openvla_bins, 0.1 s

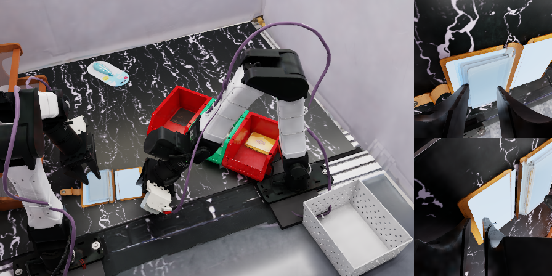R -170 124 1171, -64 61 47, -77 -45 -46, 15. L -306 97 1169, 31 60 74, 92 -37 -9, 31. Camera 964, 0 -68 -74

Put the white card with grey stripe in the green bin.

128 128 128 128 128 128 45 129 126 127 128 129 127 91
